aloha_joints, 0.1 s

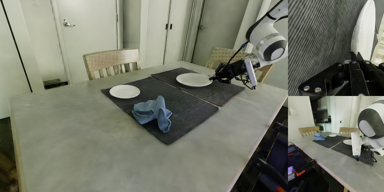R joints -64 44 20 -112 65 132 -55, 531 -294 40, 63 54 -56, 43 35 83, 5. Camera 214 506 320, 65 -60 -47, -66 -75 6
[-1.123, 0.769, 0.346, -1.951, 1.130, 2.296, -0.963, 0.06]

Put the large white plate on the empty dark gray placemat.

[-1.125, 0.816, 0.347, -1.910, 1.141, 2.301, -0.988, 0.01]
